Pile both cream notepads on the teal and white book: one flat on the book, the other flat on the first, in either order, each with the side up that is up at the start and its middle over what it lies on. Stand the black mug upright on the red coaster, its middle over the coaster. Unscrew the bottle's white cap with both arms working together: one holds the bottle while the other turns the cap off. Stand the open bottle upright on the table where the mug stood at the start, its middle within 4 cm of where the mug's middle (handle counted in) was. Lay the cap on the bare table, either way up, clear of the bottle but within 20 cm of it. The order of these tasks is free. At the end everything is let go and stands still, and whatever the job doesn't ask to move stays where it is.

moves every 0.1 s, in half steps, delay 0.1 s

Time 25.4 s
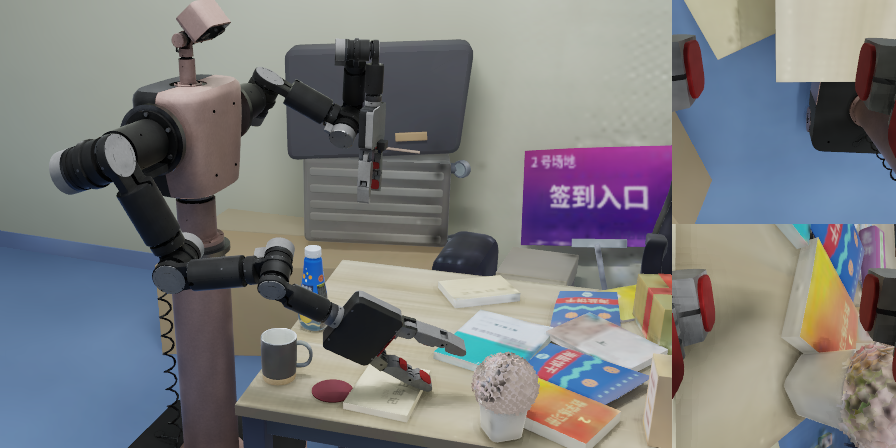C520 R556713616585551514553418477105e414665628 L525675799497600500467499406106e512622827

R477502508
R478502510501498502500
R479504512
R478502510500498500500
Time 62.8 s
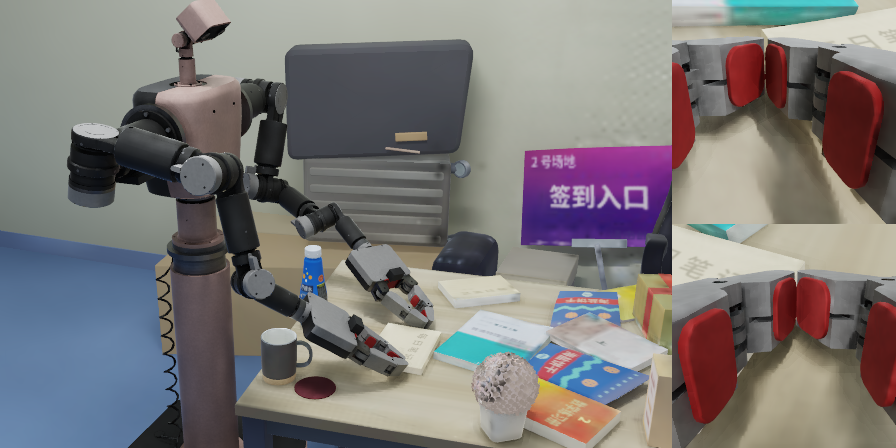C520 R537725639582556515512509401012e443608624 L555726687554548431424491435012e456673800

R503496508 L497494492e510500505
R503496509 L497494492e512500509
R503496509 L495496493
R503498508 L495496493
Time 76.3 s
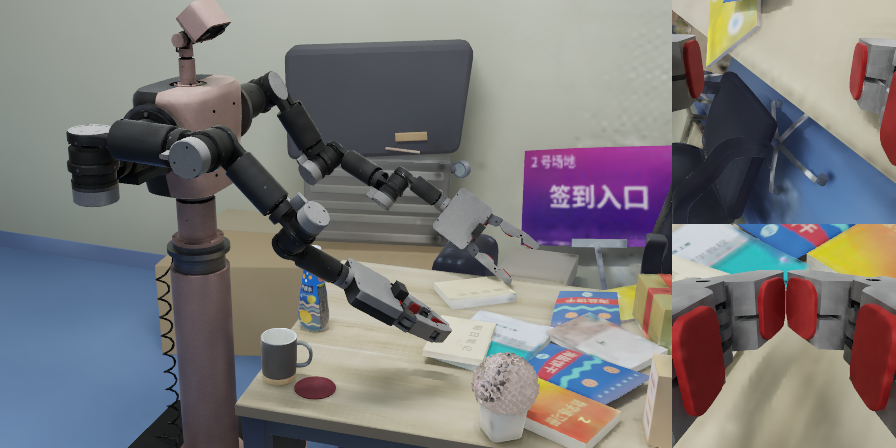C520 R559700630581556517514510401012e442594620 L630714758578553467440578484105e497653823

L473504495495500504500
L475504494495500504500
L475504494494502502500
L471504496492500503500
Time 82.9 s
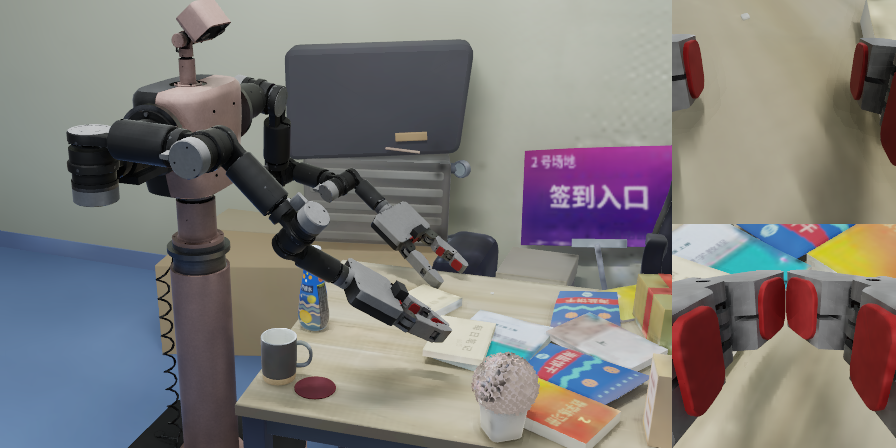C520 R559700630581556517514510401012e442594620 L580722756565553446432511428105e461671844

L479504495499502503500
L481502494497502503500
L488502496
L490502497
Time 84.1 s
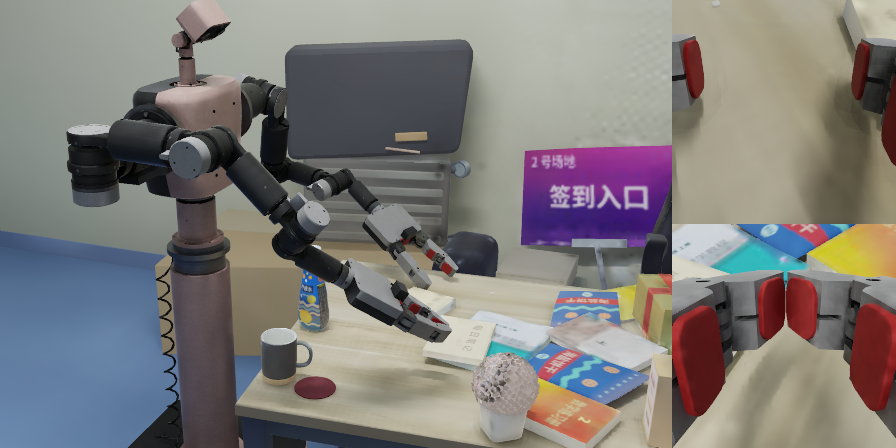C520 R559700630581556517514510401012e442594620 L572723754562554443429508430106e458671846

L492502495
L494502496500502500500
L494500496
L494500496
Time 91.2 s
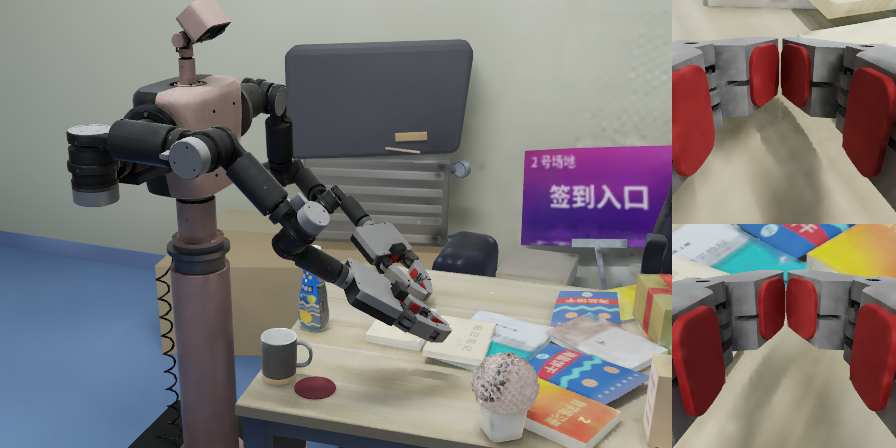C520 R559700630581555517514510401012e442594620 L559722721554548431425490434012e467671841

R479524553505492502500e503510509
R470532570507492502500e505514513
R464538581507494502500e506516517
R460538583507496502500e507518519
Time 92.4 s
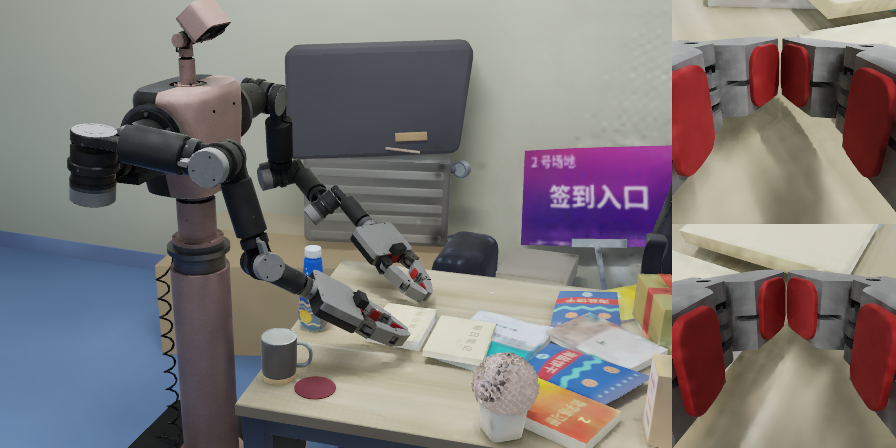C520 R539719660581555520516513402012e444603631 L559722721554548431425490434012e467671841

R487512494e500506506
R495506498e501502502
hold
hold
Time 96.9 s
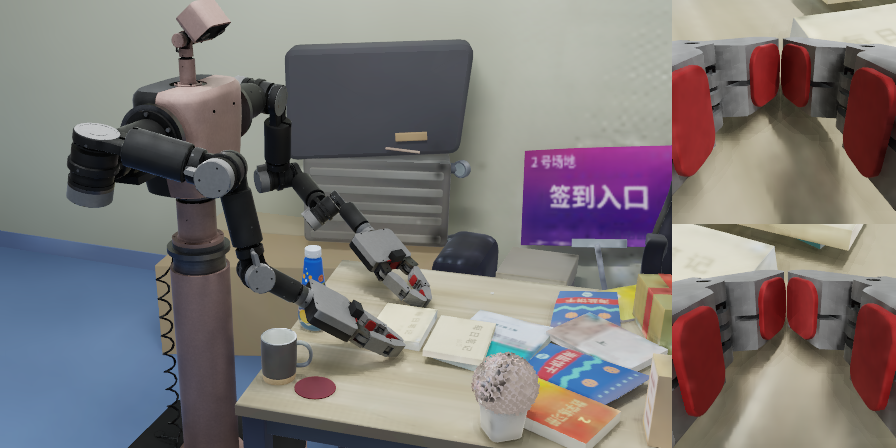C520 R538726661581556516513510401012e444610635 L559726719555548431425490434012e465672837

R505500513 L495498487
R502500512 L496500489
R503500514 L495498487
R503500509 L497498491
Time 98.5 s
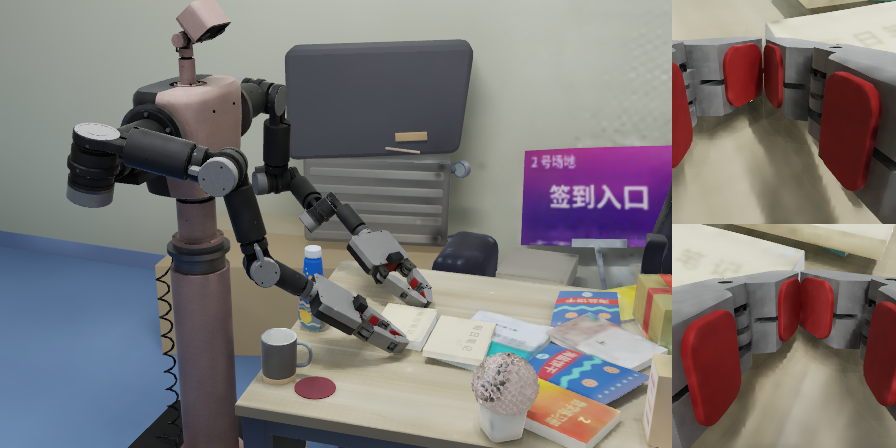C520 R540726667581556515512509401012e444609639 L557726714555549432426492434012e464674832

R500490506 L498488494
R500482504 L497480497
R501486504 L497488497
R502494506 L498496494
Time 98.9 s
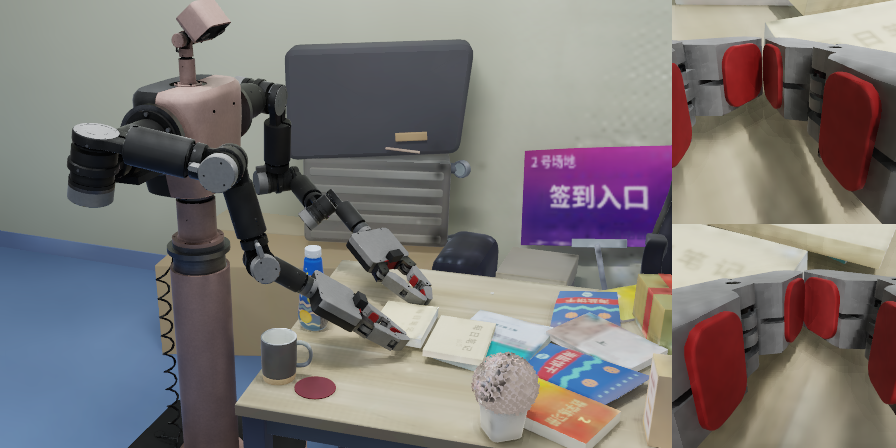C520 R540723667581556515512509401012e445607639 L557724713555549432426492434012e465674833

R500500504 L499498496
R500500504 L497498497
R500498504 L497498497
R500498504 L499496496
R500498504 L499496496
R500498504 L499498496
R501500504 L499498496
R502494506 L497492497
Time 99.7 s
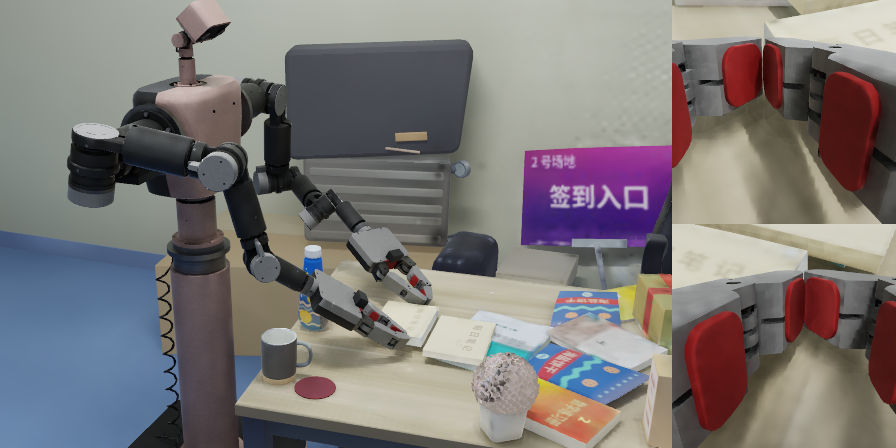C520 R540723667581556515512509401012e445606639 L557724713555549432426492434012e465673833

R500488506 L496486495
R505456502 L501456491
R508428499 L507428489
R519450493 L513450484
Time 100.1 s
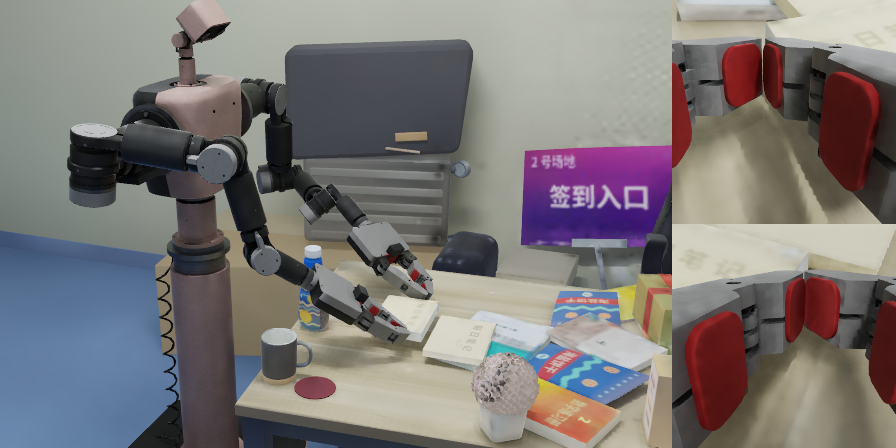C520 R541717666581557515512509401012e444602638 L558718713556549433426492433012e468672833

R523484487 L516484479
R520494486 L518494479
R522494485 L520494480
R523496487 L520494480
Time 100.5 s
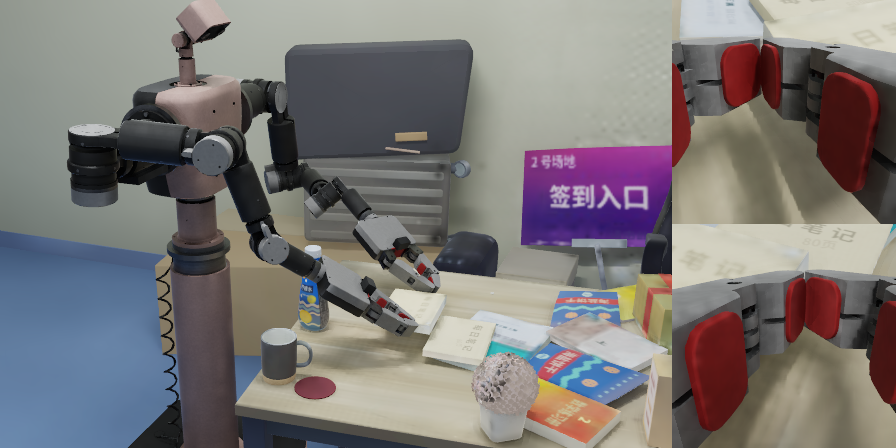C520 R545713663581556515513509401012e444598636 L562714709555549432426492433012e474670831

R518496491 L515494484
R518496491 L515494484
R519496489 L518494480
R521496488 L520494480
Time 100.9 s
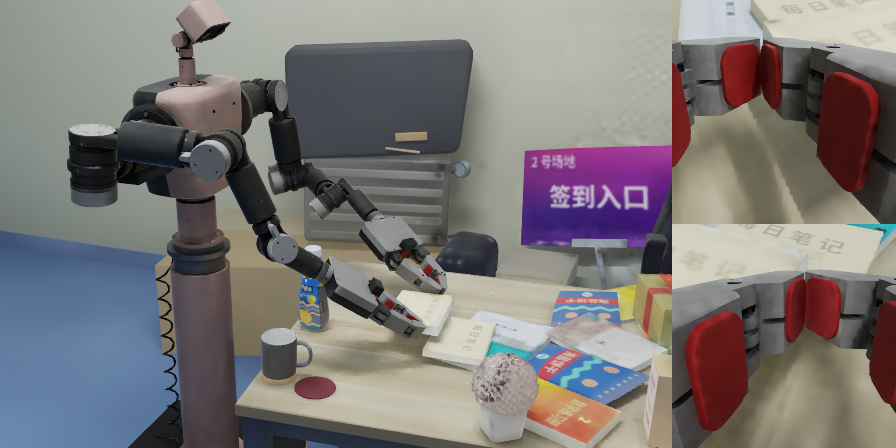C520 R549712660581556515513509401012e444599633 L566713706555549432426492433012e477669828

R523496487 L520494480
R522496485 L518492480
R519494489 L515492482
R518498491 L515496482
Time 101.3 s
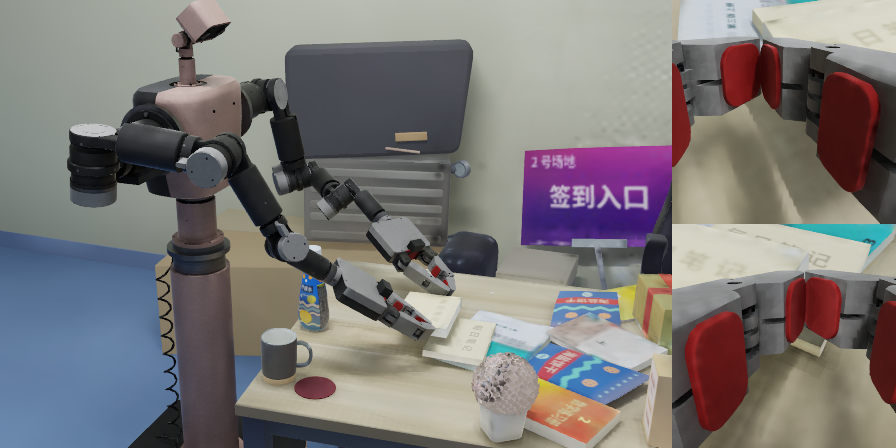C520 R554712657581556516513509401012e444600629 L570713703555549432426492433012e481667824

R521500488 L518498480
R523500487 L520498480
R521500488 L520496480
R512500493 L512496485
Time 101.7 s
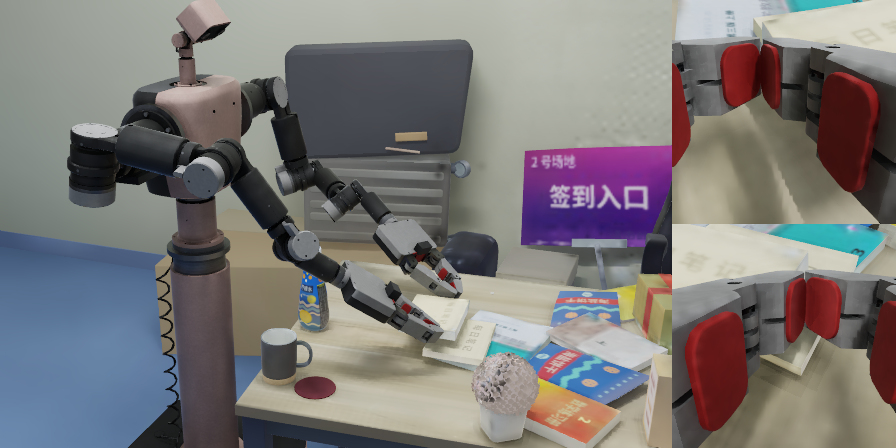C520 R558712653581556515513509401012e444602626 L575713699555549432426492433012e484666819

R514498493 L513496484
R519500489 L518498480
R523500487 L520496480
R523500487 L518496480
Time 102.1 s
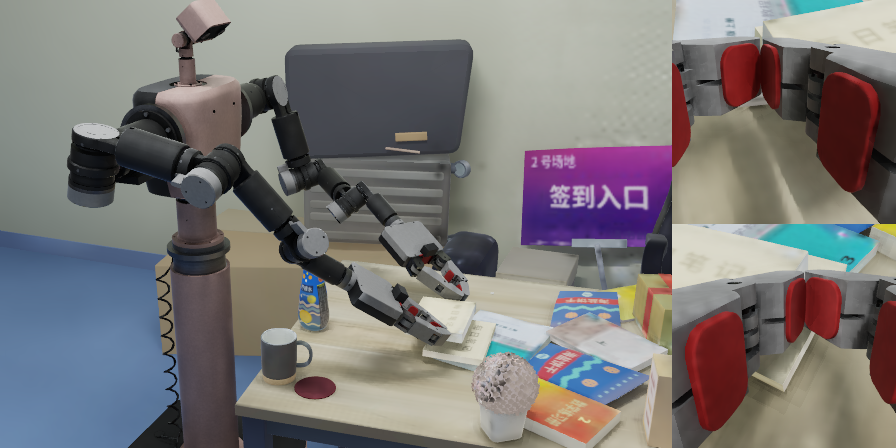C520 R562712650581556515513509401012e444605624 L578713696555549432426492433012e486664816

R514498493 L512496485
R513500495 L513498484
R520504491 L519500482
R521504488500498500500 L520498480
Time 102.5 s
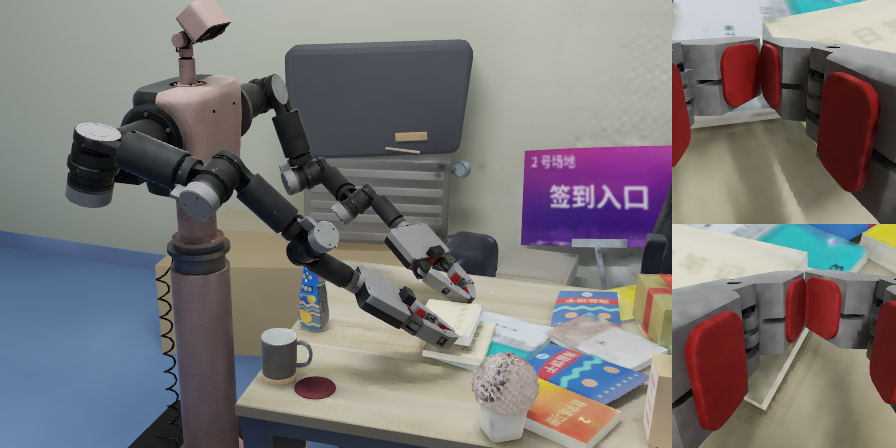C520 R566712647581556515512509401012e444608623 L582714693555549432426492433012e488661811

R519502489 L520500480
R522502490 L520500480
R521504492 L520498480
R519508493 L518504480
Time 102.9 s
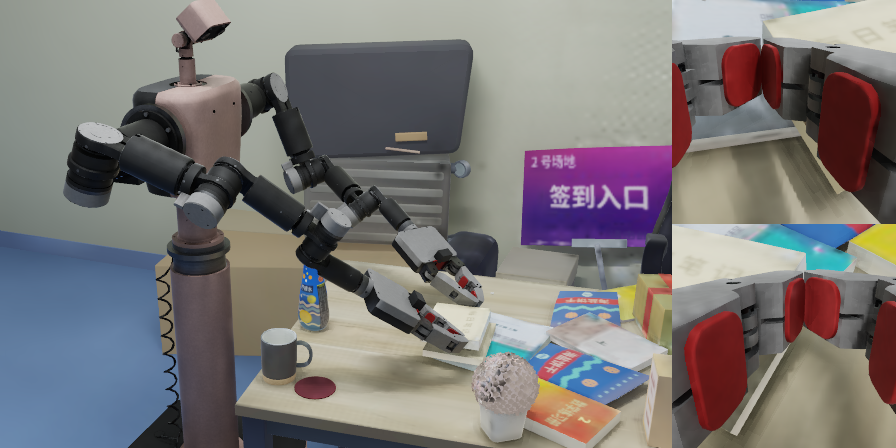C520 R571712643581556516513509401012e445613627 L587715690555549432426491434012e490658805

R517512494 L518506480
R510510498 L512502487
R500510500 L506500498
R496510495 L503504508
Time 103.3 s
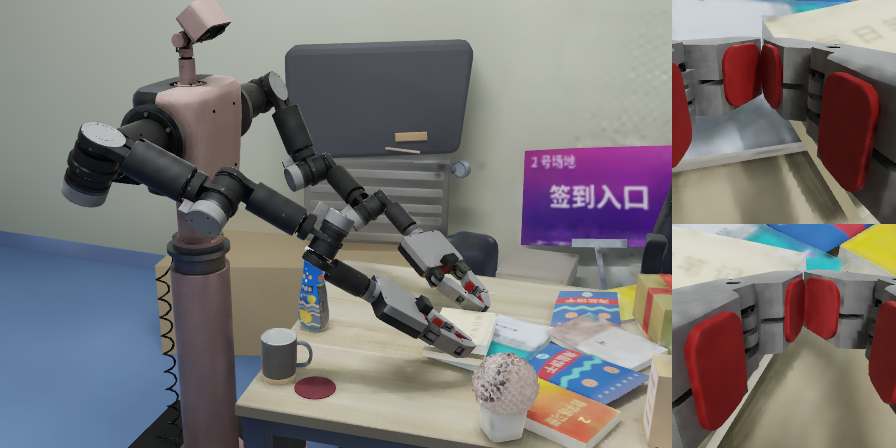C520 R574714641582556516513509401012e445619632 L590717687555549432426491433012e491655800

R494508489 L505504513
R492506484 L507506519
R492502477 L508502523
R490498474 L509498524
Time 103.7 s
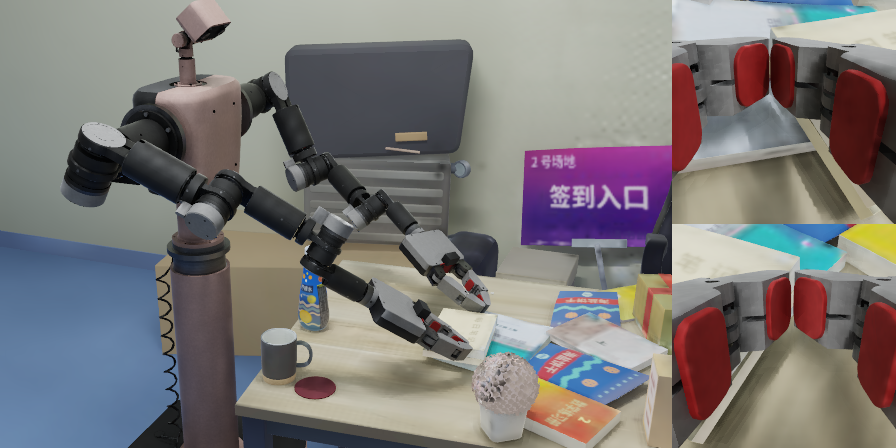C520 R572716639581556517514510401012e444619629 L591716689555548431425490434012e492655803

R490498474 L509498524
R485478476 L502478529
R479460478 L497460533
R478452476 L497456531
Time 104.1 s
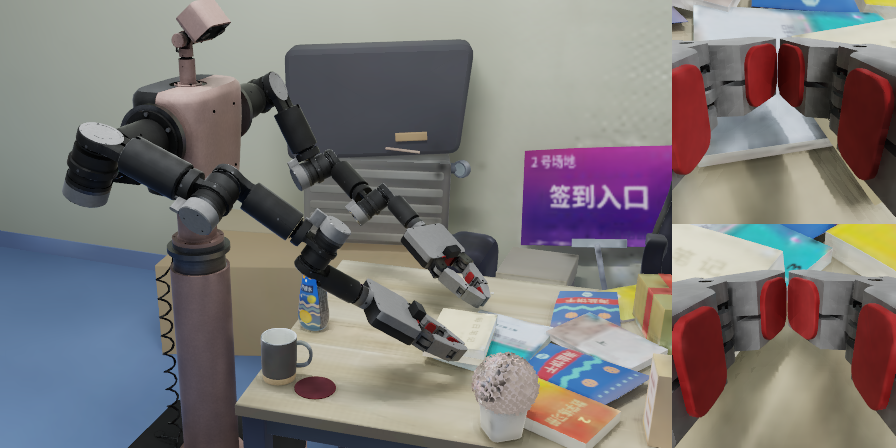C520 R569713635581556518515510402012e444613622 L592712695555547431426490434012e495655810

R478452476 L497458533
R481460483502500499540 L494464525500500500540
R484470491502500499540 L491472516500500500540
R485474493500500500540 L490474512500500500540
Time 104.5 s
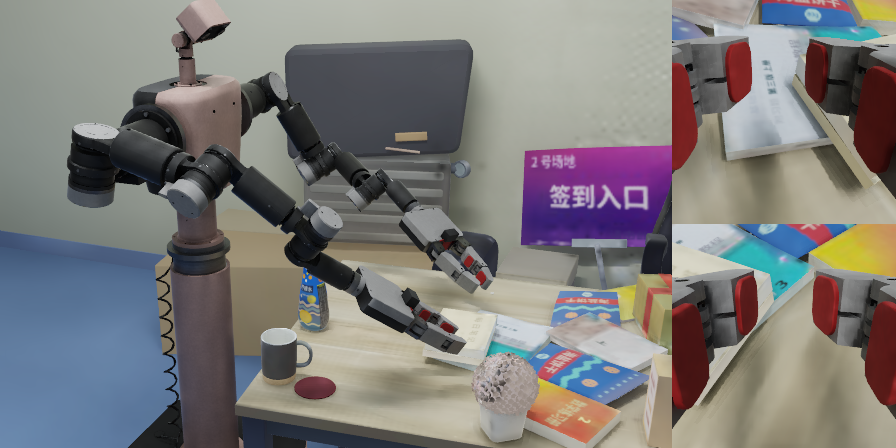C520 R565704631581556518515510402047e442602613 L591704701555547431426490434047e498653821

R484474497500500500540 L490476514500500500540
R486472497500500500534 L490476512500502500533
R485474495500500500518 L490476512500500500517e495504515
R492486496500500500505 L495486508e491510503
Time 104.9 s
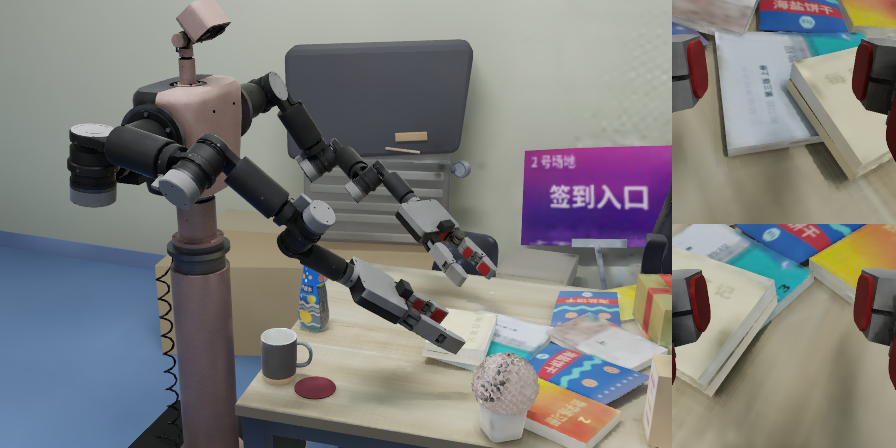C520 R561699630581556518515510402104e440596609 L588698703555547431425490434104e499651825

L498494501
hold
hold
hold
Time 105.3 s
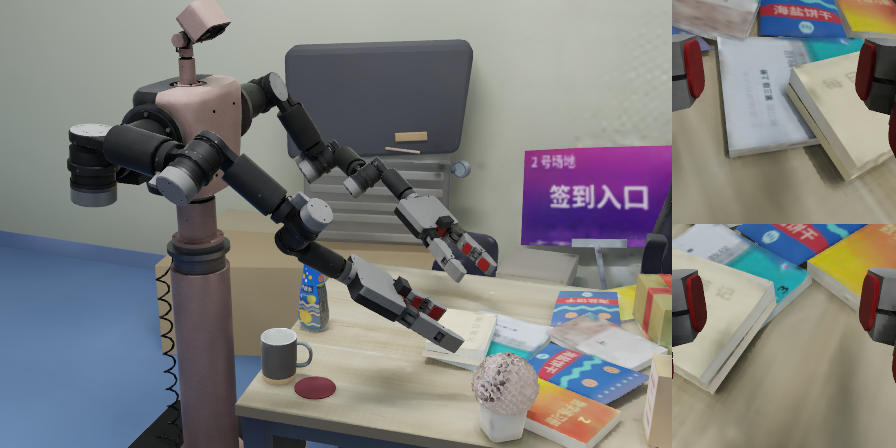C520 R561698630581556518515510402106e439594608 L588697704555547431426490434106e498652826

R500500496500502500500e499500498
R504500477501510502500e499500498
R508502452501520504500e499498498
R506506434502526506500e499498498
R498512418503534508500e499498498
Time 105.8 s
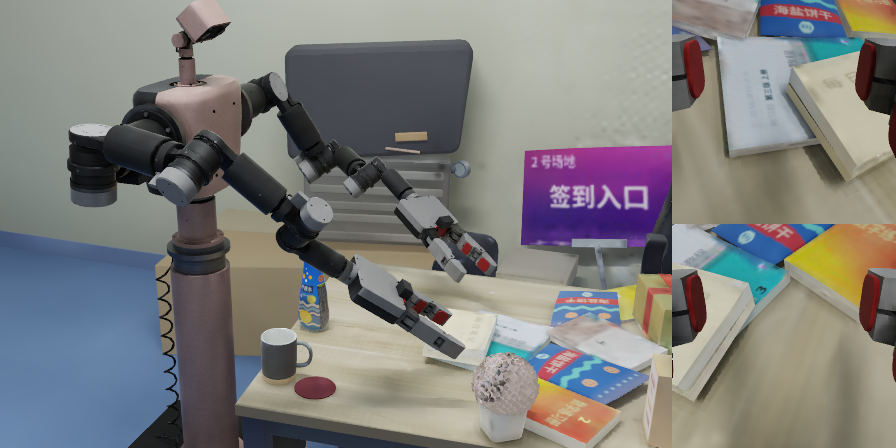C520 R561698622581558509504511401106e439594608 L588697704555547431426490434106e498652826

R488518410504540511500e499498498
R470528407508544516500e499498496
R449536414511546519500e499496496
R430544426513546525500e499496498
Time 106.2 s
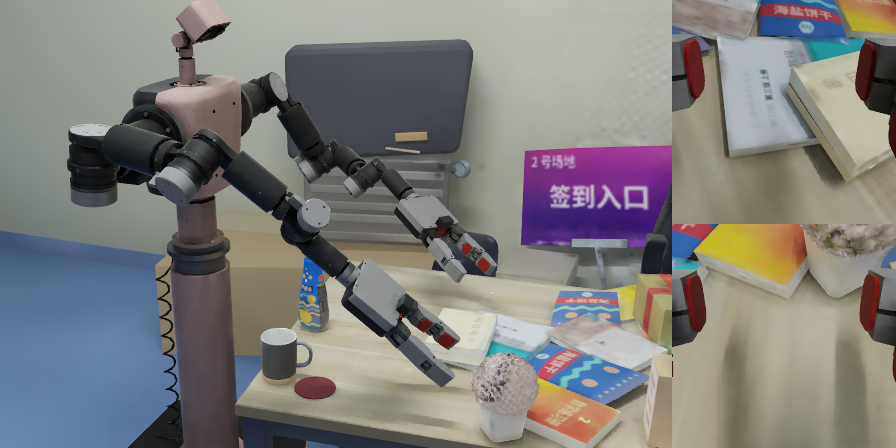C520 R556704602574566487471514405106e439593607 L588697704555547431426490434106e498652826

R410550448515546529500e499496496
R392554472520546531500e499496496
R383550500523540534500e499494496
R374548529526536535500e499496498
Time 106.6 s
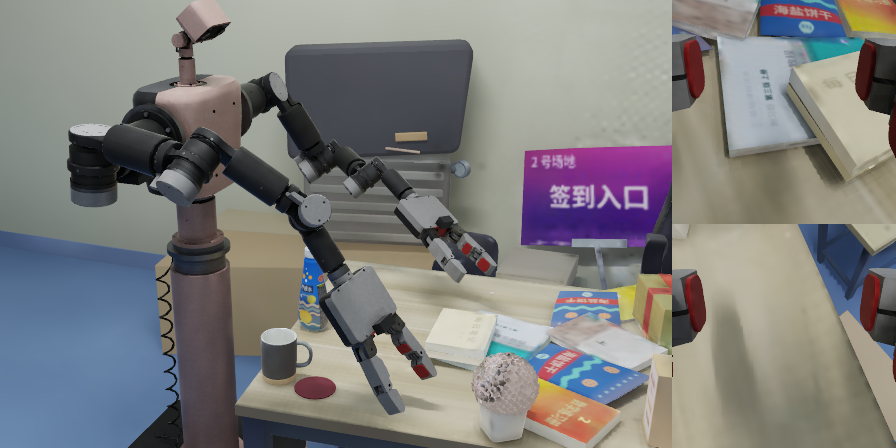C520 R535715593549584475437514424106e438592607 L588697704555547431426490434106e498652826

R374536552528532535500e499496498
R379524570528528535500e499498498
R389512581527522533500e500500500
R402502587528518530500e499498498
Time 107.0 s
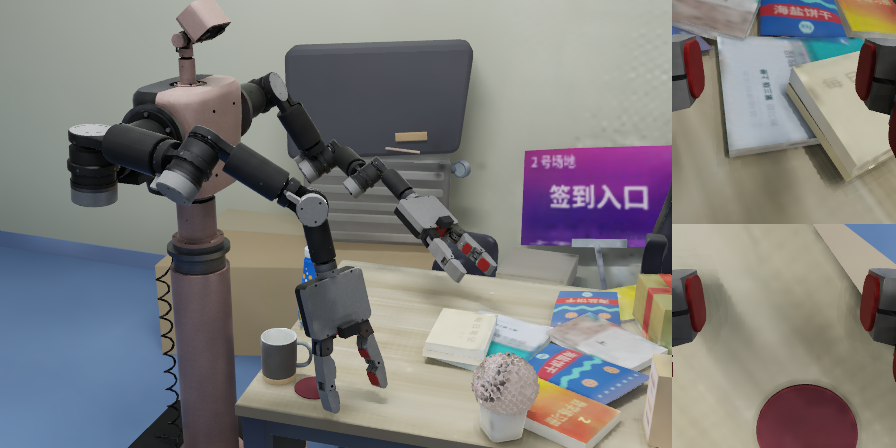C520 R507722605519597486418508443106e438591606 L588697704555547431426490434106e498652826

R418492583524514525500e499498498
R434488571520510518500e499498498
R455488553516506513500e499498498
R474492529508502510500e501502502
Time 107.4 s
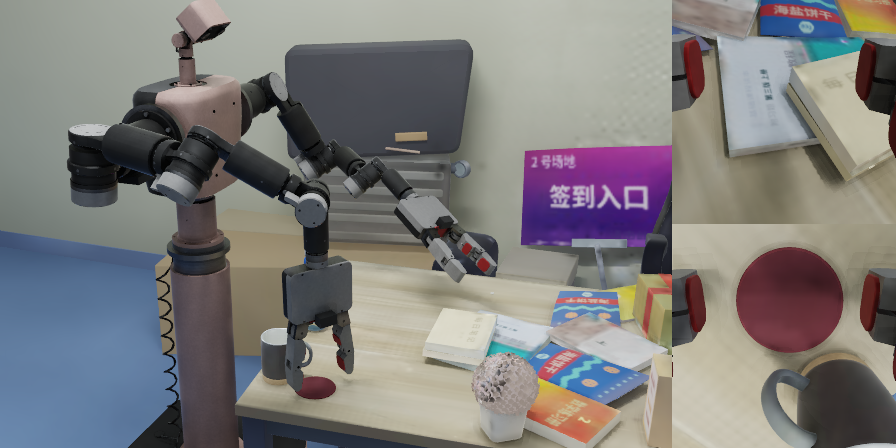C520 R490721622501600502412502452106e438591606 L588697704555547431426490434106e498652826

R493496509e501502502
hold
hold
hold
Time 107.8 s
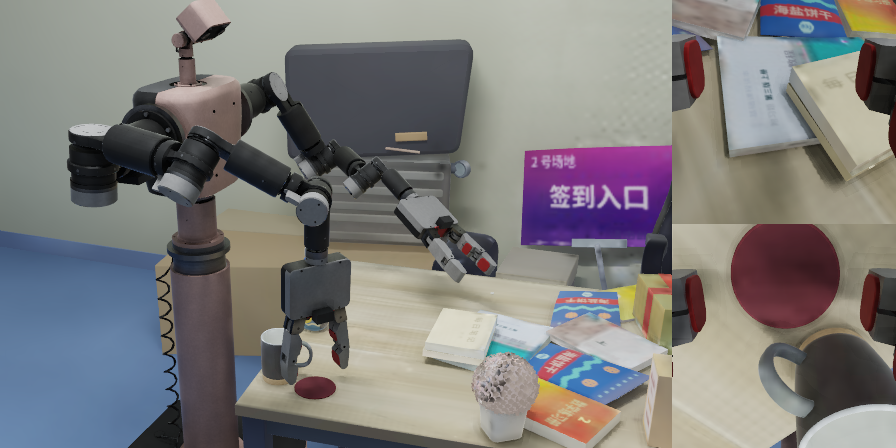C520 R489720624498600505412500453106e438591606 L588697704555547431426490434106e498652826

hold
R500502500
R500504500
R500506500
R500506500
R500504500
R500504500
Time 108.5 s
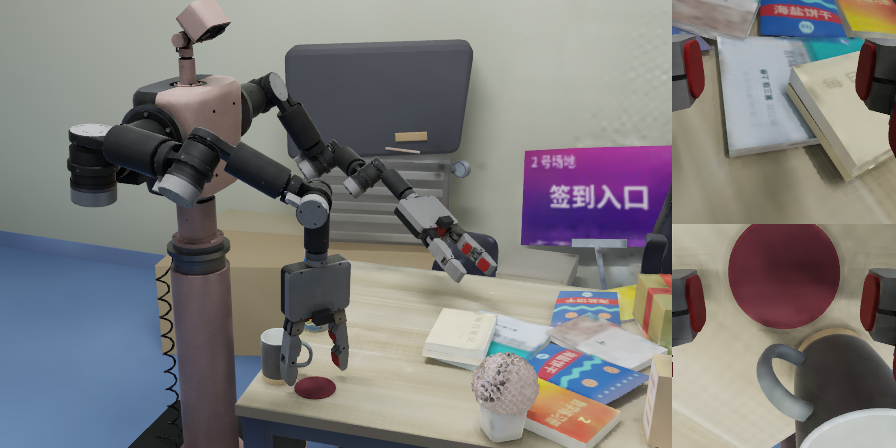C520 R488721624498600505412500453106e438592606 L588697704555547431426490434106e498652826

R500506500
R500506500
R500504500
R500504500
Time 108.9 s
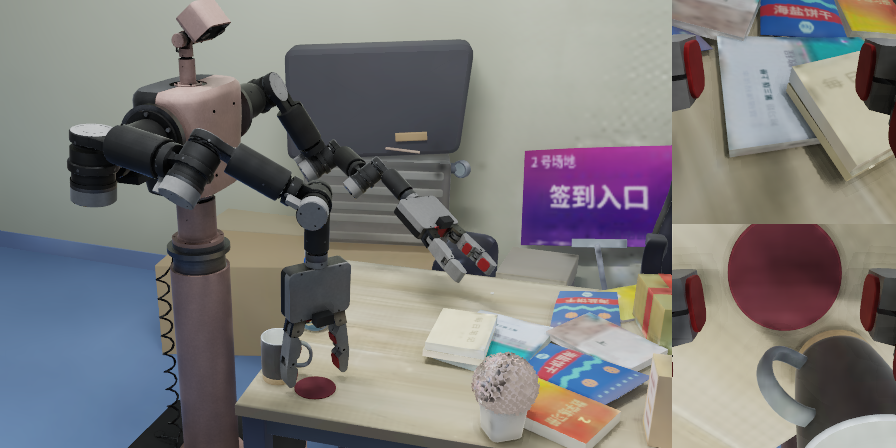C520 R488722624498600505412500453106e438592606 L588697704555547431426490434106e498652826

R502506499
R500506500
R500506500
R500504500
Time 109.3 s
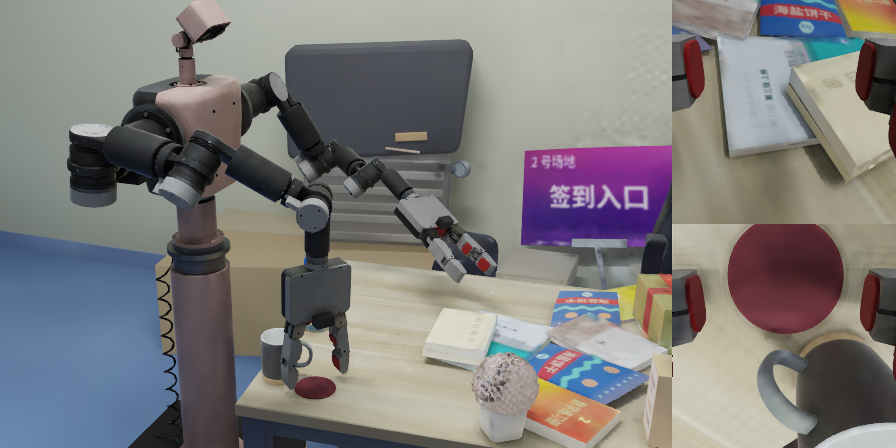C520 R489723624498600505412500453106e438593606 L588697704555547431426490434106e498652826

R500504500
R500506500
R500506500
R500504500
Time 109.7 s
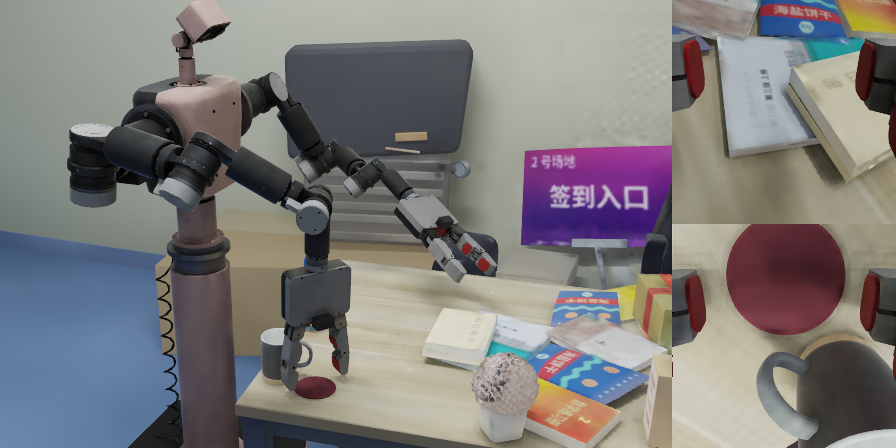C520 R489724624498600505412500453106e439594606 L588697704555547431426490434106e498652826

R501504502
R500506500
hold
R500504500
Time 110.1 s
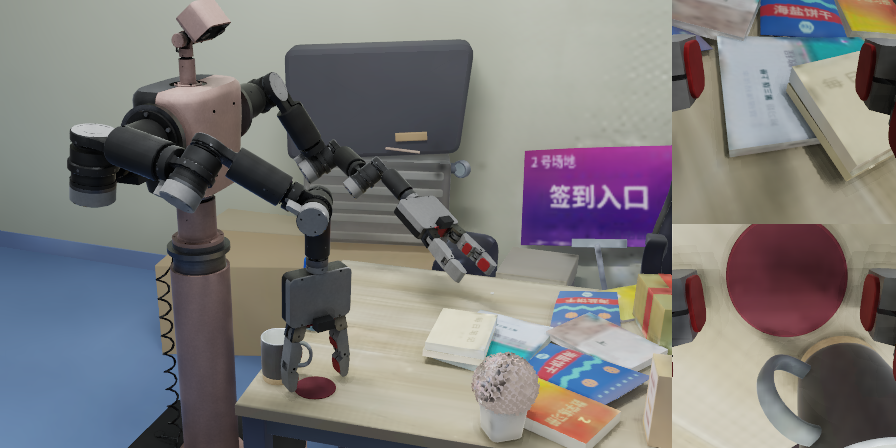C520 R489725624498600505412500453106e439594606 L588697704555547431426490434106e498652826

R500504500
R500504500
R500504500
R500504500
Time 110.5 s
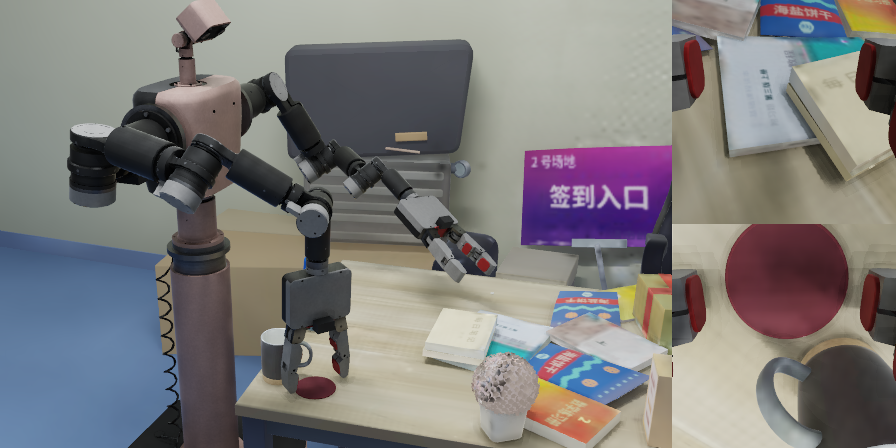C520 R489725624498600505412500453106e439595606 L588697704555547431426490434106e498652826

R500504500
R500504500
R500506500
R500506500
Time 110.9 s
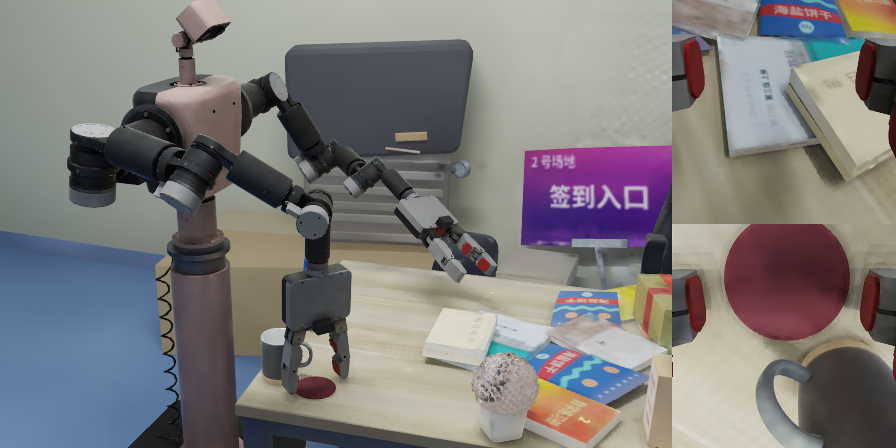C520 R489726624498600505412500453106e439595606 L588697704555547431426490434106e498652826

hold
R500502500
R500504500
R500506500
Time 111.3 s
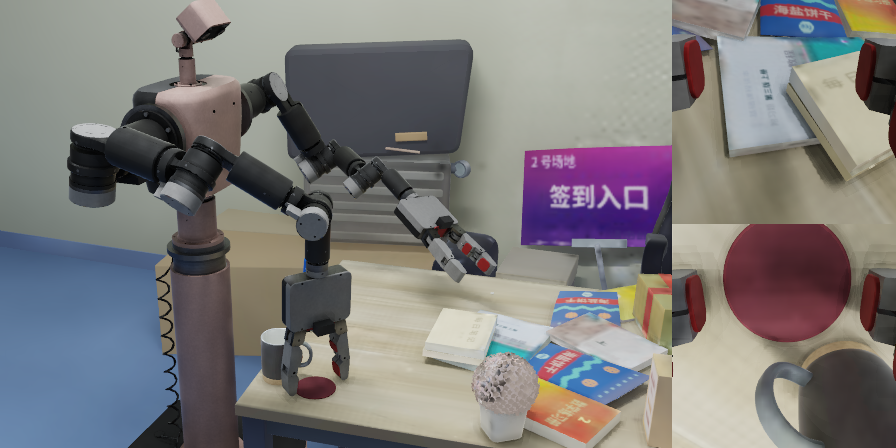C520 R489727624498600505412500453106e439596606 L588697704555547431426490434106e498652826

R500506500
hold
R500504500
R500506500
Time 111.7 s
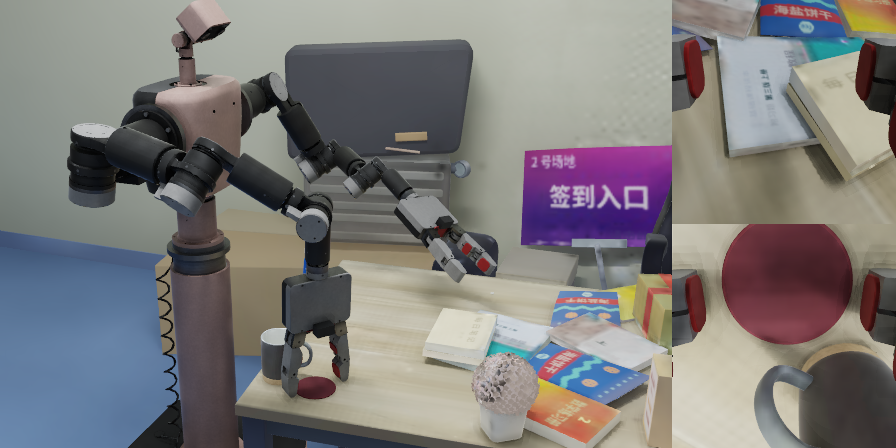C520 R489728624498600505412500453106e439597607 L588697704555547431426490434106e498652826

R500506500
R500500500
R500500500
R500500500
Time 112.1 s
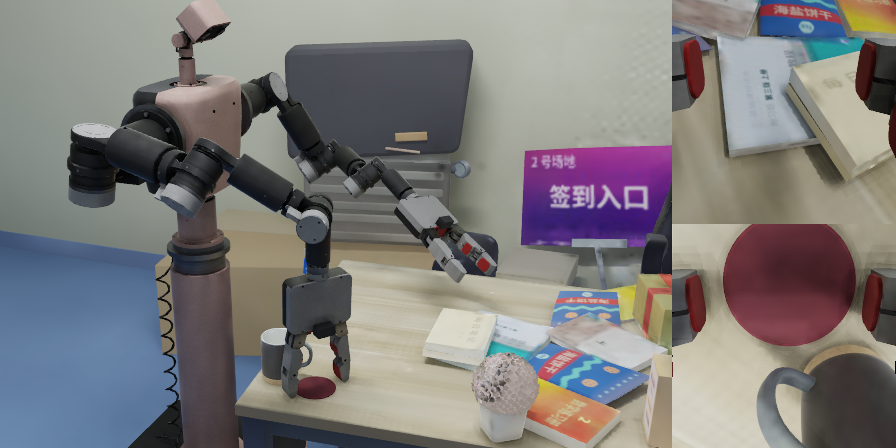C520 R489728624498600505412501453106e439597607 L588697704555547431426490434106e498652826

R500498500
hold
R500500500500500500492
R500500500500502500492
R500500500500500500496
R500500500500500500495
hold
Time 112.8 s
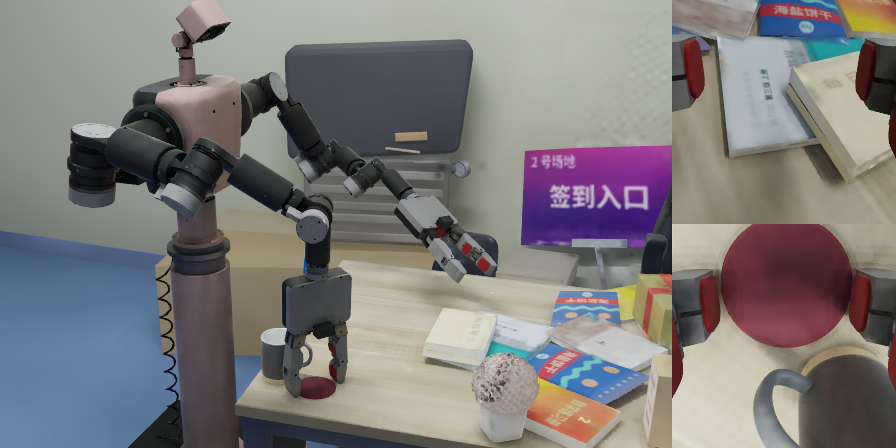C520 R489728624498600505412500453091e439597607 L588697704555547431426490434106e498652826

hold
hold
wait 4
R500500500500500500496
hold
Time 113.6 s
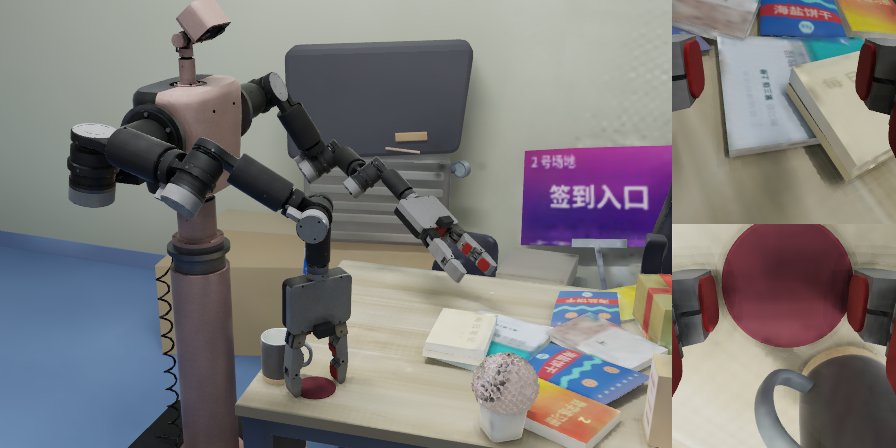C520 R489728624498600505412500453089e439597607 L588697704555547431426490434106e498652826

hold
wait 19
R500500500500500500495
R500500500500500500495
hold
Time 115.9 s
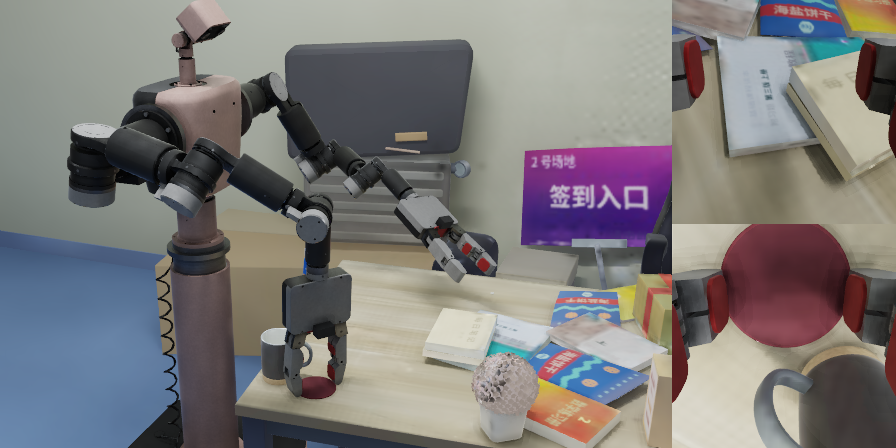C520 R489728624498600505412500453080e439597607 L588697704555547431426490434106e498652826

hold
hold
hold
hold
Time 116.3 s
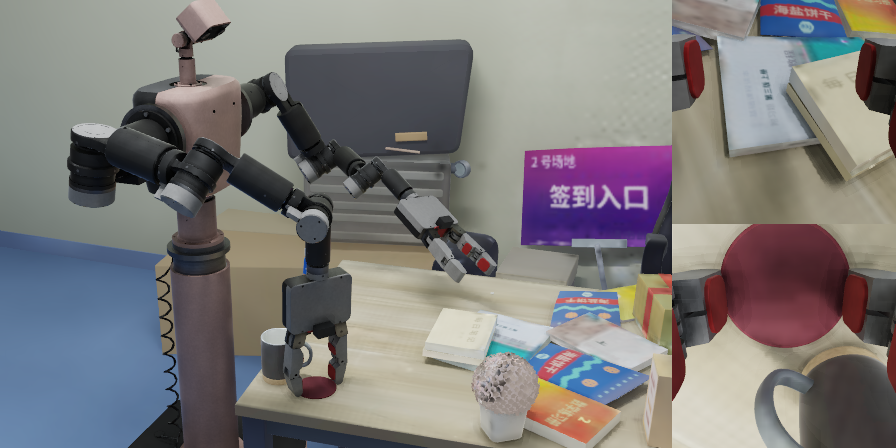C520 R489728624498600505412500453079e439597607 L588697704555547431426490434106e498652826

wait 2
R506500500497500499500
R513502500497500497500
R511502500497500497500
R510500498495500498500
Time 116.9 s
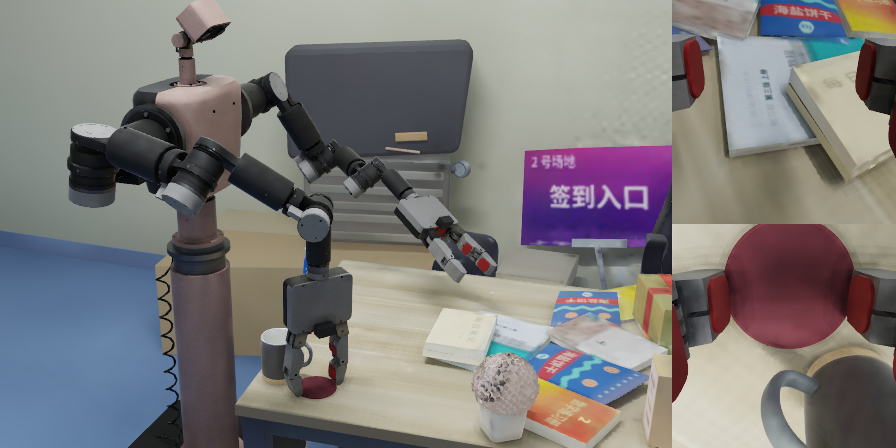C520 R490728624499600504411500454079e440597608 L588697704555547431426490434106e498652826

R510500498
R510500498497502499500
R508500499
R508500499497500499500
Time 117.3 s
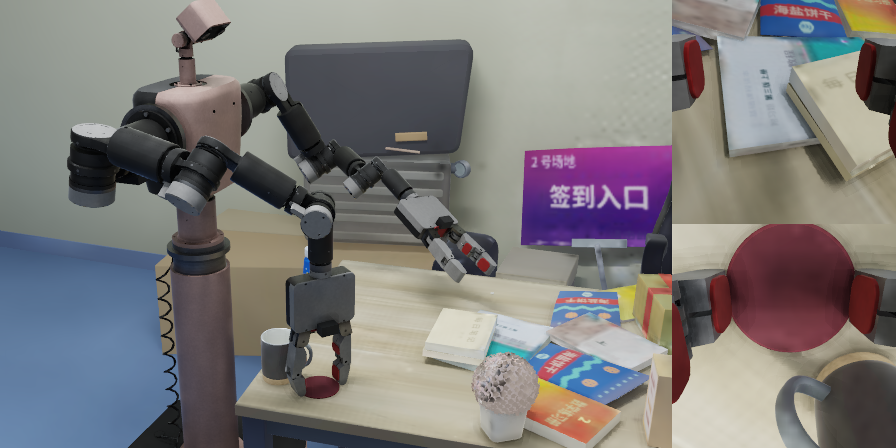C520 R492728624500600501411500455079e441597610 L588697704555547431426490434106e498652826

R508500499497502497500
R506498500
R506498498
R506500498497500499500
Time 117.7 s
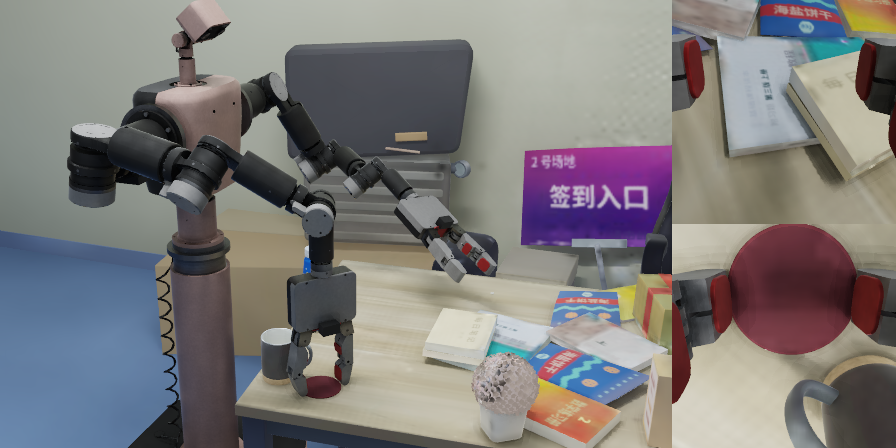C520 R494728624501600499410501456079e441597611 L588697704555547431426490434106e498652826

R506500498
hold
R504498500497500499500
R506498498
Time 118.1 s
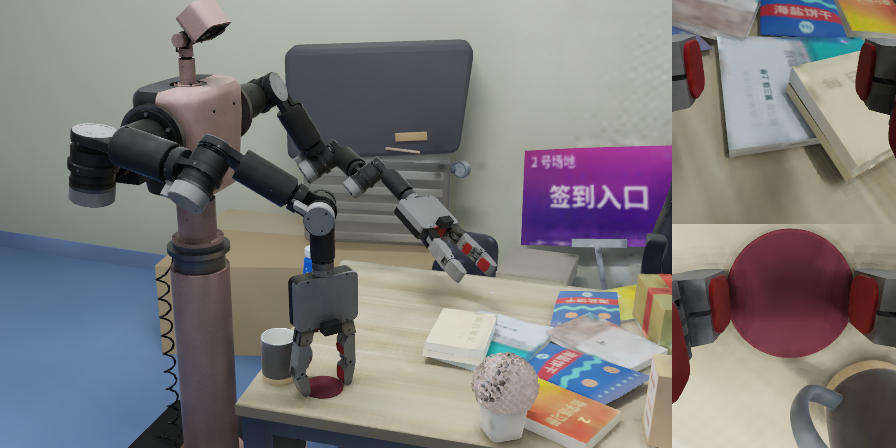C520 R494728624502600498410501456079e441597612 L588697704555547431426490434106e498652826

R506500498497502499500
R504500500
R504498500
R506498498
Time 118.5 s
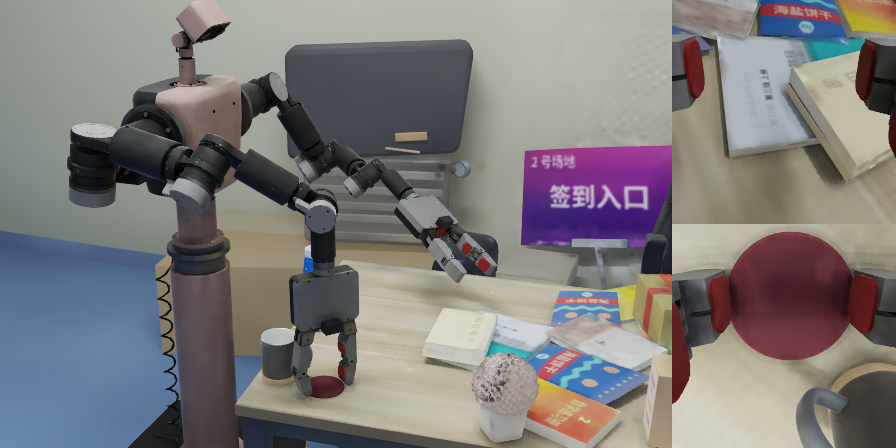C520 R496728623502600496410501456079e442597613 L588697704555547431426490434106e498652826

R506500498497502499500
R504500499
hold
hold
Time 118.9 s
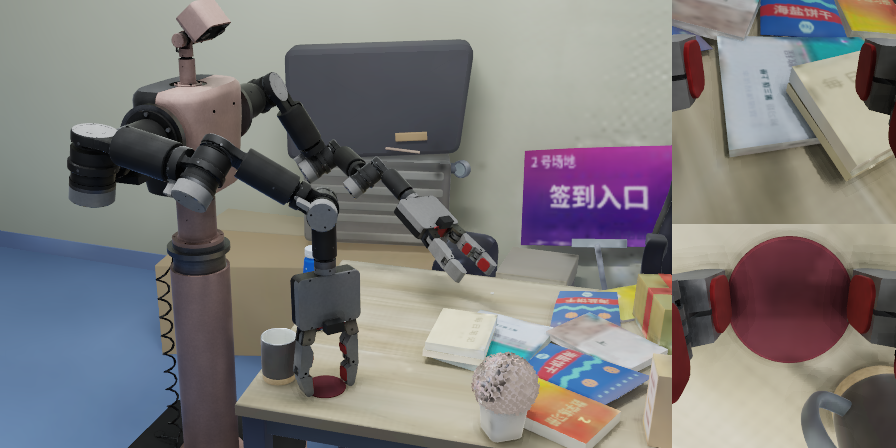C520 R496728623503600495410500457079e442597614 L588697704555547431426490434106e498652826

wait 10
R495502504503512501513
R490502508505524502513
R492500507505528502500
R496500506504528500500
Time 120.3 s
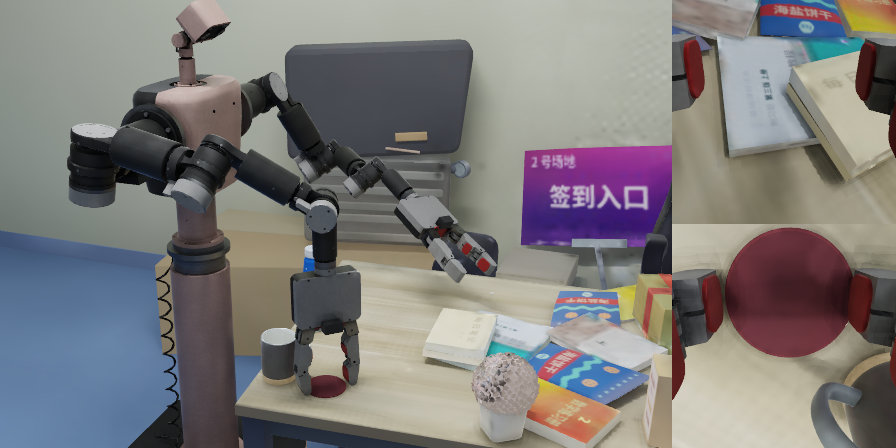C520 R496728624502600497405501468089e442597614 L588697704555547431426490434106e498652826

R498502507503526501500
R497502510503526501500
R498502507502514499492
R498500501500502500493
